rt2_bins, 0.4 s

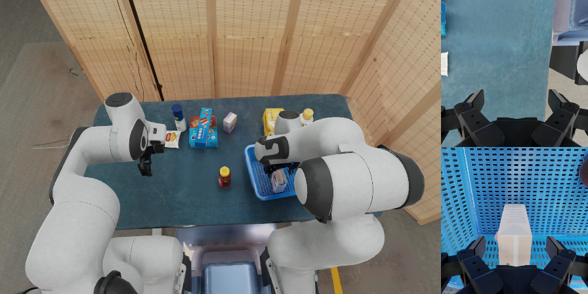R 333 -255 105, -24 -3 -97, 13 -99 0, 81. L 323 247 300, -5 0 -100, -100 0 5, 85. Camera -121 2 1122, 51 -1 -86, -6 -100 -2

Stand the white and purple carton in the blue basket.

0 163 147 152 129 122 108 0 128 128 128 128 128 128 0
